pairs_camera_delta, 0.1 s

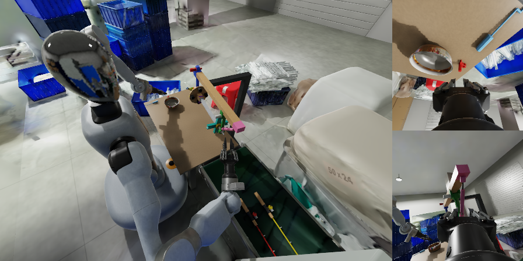R 164 48 796, 2 -95 33, 96 11 25, 28. L -272 -328 1358, 48 -4 87, -81 -41 43, 23. Camera 1304, 0 -65 -76

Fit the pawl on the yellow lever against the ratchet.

R: position x=+0 y=+0 z=+0 rotation rx=+0.0 ry=+0.0 rz=+0.1 | L: position x=+2 y=+0 z=+5 rotation rx=+1.0 ry=-0.1 rz=+1.2 grip=+1
